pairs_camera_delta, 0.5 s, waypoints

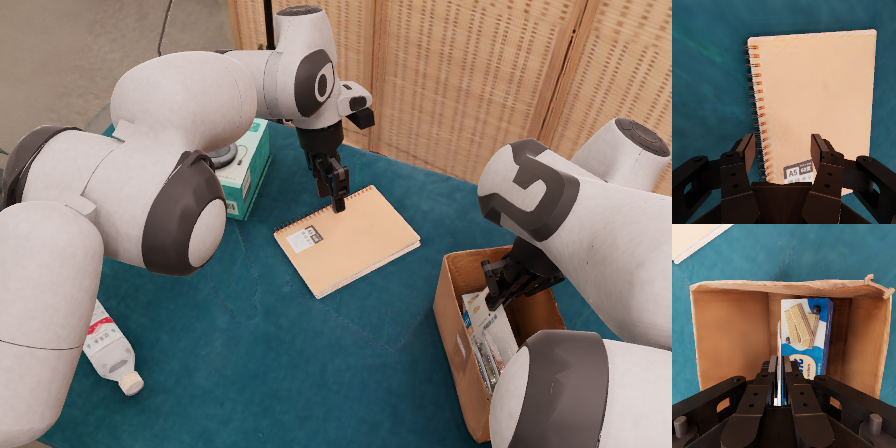R 231 107 1012, -31 62 72, 93 6 35, 4. L -9 -48 1225, 14 79 59, 43 49 -76, 50. Camera 1001, 0 -60 -80

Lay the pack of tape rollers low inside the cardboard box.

R: position x=-1 y=+0 z=-3 rotation rx=-0.1 ry=+0.0 rz=+0.1 grip=-4 | L: position x=+0 y=+0 z=+0 rotation rx=-0.1 ry=+0.0 rz=+0.0 grip=+1
